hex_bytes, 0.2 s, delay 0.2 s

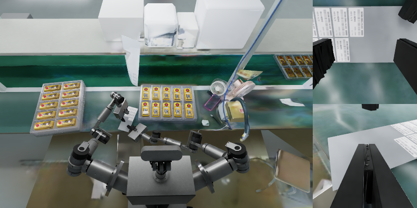R -214 1295 582, -71 40 57, 63 0 78, 0. L -245 1252 660, 13 99 -5, -29 -1 -96, 72. Camera 1315, 1 85 53, 100 -1 0

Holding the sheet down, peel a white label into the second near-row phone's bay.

800800800800800800FFF80A7EC7FE7FE80380200A
